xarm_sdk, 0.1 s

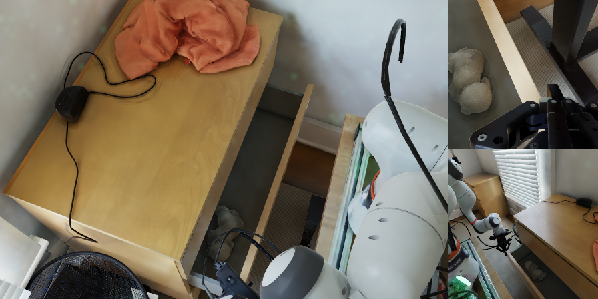R 236 193 -270, -22 -64 -74, -89 44 -12, 0. Camera 226 430 1001, 15 -44 -89, -94 -33 0
arm.set_servo_cartesian([236.4, 193.0, -270.3, -171.1, -41.9, -122.1])
arm.set_gripper_position(1)

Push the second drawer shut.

arm.set_servo_cartesian([300.5, 200.5, -286.6, -155.4, -38.2, -128.6])
arm.set_gripper_position(6)
